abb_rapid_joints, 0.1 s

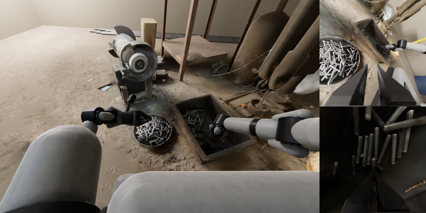R joints -36 27 -67 -56 23 42 -30, 436 -233 18, -7 6 -100, 77 -63 -9, 6. L joints 12 33 8 -125 45 67 -39, 466 117 247, 32 -83 -45, -48 -56 68, 23. Torso joints 12. Base. Camera 65 59 748, 69 0 -72, 0 -100 0
T_ROB_R: MoveAbsJ [-36.0,27.0,-67.4,-55.5,22.8,41.7,-29.6], vmax, fine, tool0;
T_ROB_R: g_MoveTo 6.5;
T_ROB_L: MoveAbsJ [12.1,32.9,8.3,-124.7,44.7,67.2,-39.5], vmax, fine, tool0;
T_ROB_L: g_MoveTo 22.6;
Set_torso [11.9];
Set_base [0.0,0.0,0.0];

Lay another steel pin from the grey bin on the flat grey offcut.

T_ROB_R: MoveAbsJ [-36.0,27.1,-67.4,-55.7,22.9,41.8,-29.7], vmax, fine, tool0;
T_ROB_R: g_MoveTo 0.0;
T_ROB_L: g_MoveTo 23.6;
